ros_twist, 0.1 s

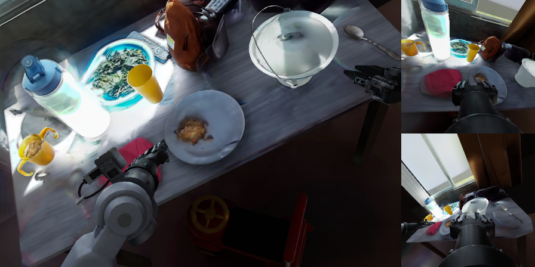R 471 -380 212, 89 31 -34, 16 -90 -41, 32. L 588 59 103, 70 -19 -69, -2 -97 25, 30. Camera 141 -97 844, 50 6 -87, -37 -89 -27

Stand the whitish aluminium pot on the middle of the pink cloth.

right_twist: {linear: {x: 0.057, y: -0.045, z: -0.022}, angular: {x: 0.38, y: 0.15, z: -0.15}}
right_gripper: {position: 0.031}
left_twist: {linear: {x: -0.038, y: -0.123, z: 0.043}, angular: {x: -0.41, y: 0.02, z: -0.12}}
left_gripper: {position: 0.030}
